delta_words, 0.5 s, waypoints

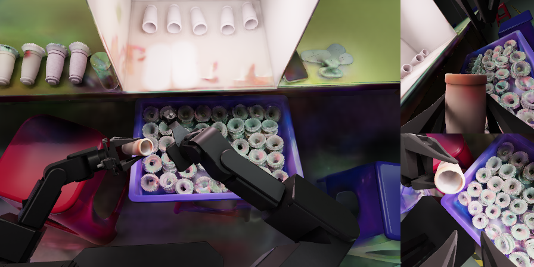R -47 707 271, -45 87 21, 70 20 68, 30. L -156 761 308, 92 10 38, 27 56 -78, 47. Camera 750, 3 91 42, 100 -3 0

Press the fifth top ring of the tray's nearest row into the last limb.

R right 53 down 58 near 21 tipaway 1 cw 4 tipright 16 open 1 L left 39 down 49 away 1 tipnear 3 ccw 7 tipright 15 close 45
